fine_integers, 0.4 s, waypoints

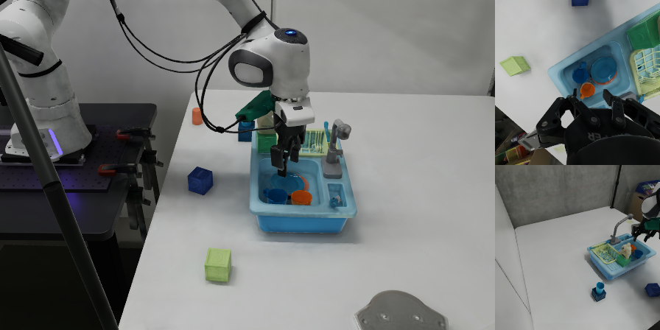R 618 -121 166, 3 2 -100, 50 87 3, 65. Camera 536 -1041 846, -2 81 -59, 100 2 0
61787,-12149,16557,8051,30066,376,6535

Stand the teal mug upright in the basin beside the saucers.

60560,-10976,24557,8414,30257,88,6573
